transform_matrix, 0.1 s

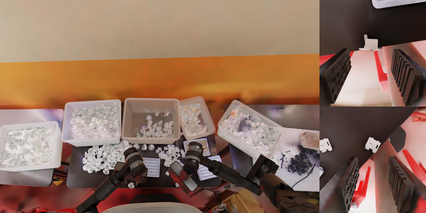R 224 -125 62, -10 12 -99, -79 -61 0, 30. L 244 100 60, -25 8 -97, -25 -97 -2, 43. Camera 65 -17 1242, 44 -3 -90, -5 -100 1
right matrix: 0.604 -0.791 -0.097 0.224 -0.782 -0.612 0.119 -0.125 -0.154 0.004 -0.988 0.062; gripper: 0.030
left matrix: 0.936 -0.253 -0.246 0.244 -0.240 -0.967 0.079 0.100 -0.258 -0.015 -0.966 0.060; gripper: 0.043

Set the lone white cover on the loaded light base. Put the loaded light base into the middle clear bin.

right matrix: 0.331 -0.942 -0.044 0.227 -0.935 -0.334 0.118 -0.130 -0.126 0.002 -0.992 0.047; gripper: 0.031
left matrix: 0.929 -0.282 -0.238 0.242 -0.264 -0.959 0.107 0.102 -0.259 -0.036 -0.965 0.046
